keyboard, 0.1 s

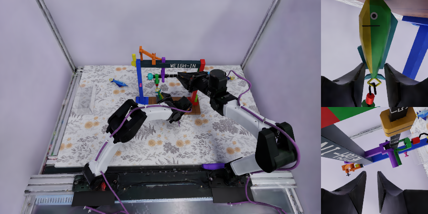R 107 607 599, -58 20 79, -11 94 -32, 20. L 21 799 626, -30 50 81, -86 23 -46, 31. Camera 899, 2 82 57, 100 -2 0

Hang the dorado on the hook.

R> x1 L> w1 z19
